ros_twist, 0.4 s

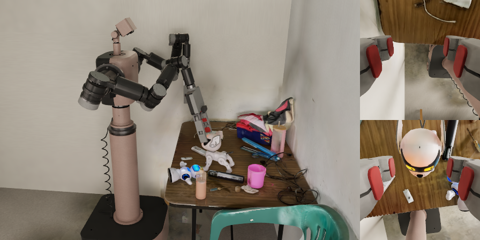R 498 -128 184, 31 -2 -95, -19 -98 -4, 106. L 342 422 218, 0 -1 -100, 4 -100 2, 104. Camera 529 -1776 875, -10 93 -34, 99 10 0

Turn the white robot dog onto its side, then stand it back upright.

right_twist: {linear: {x: 0.017, y: -0.001, z: -0.052}, angular: {x: -0.02, y: 0.01, z: 0.00}}
right_gripper: {position: 0.106}
left_twist: {linear: {x: 0.000, y: 0.000, z: 0.000}, angular: {x: 0.00, y: 0.00, z: 0.00}}
left_gripper: {position: 0.106}
